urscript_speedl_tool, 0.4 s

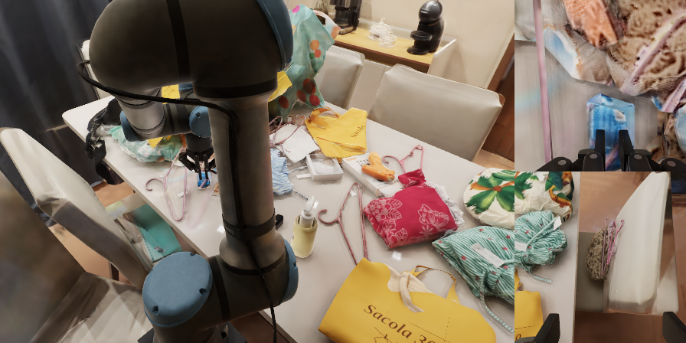R 592 288 101, 32 88 35, 72 2 -70, 88. L -166 675 791, 0 100 0, 99 0 14, 15. Camera 707, 0 64 77, 100 -1 0

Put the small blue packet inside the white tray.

speedl(in_tool([0.000, 0.000, 0.000, 0.00, 0.00, 0.00]), a=5) # right
rq_move(0) # right
speedl(in_tool([-0.001, -0.001, -0.023, -0.01, -0.01, -0.01]), a=5) # left
rq_move(94) # left
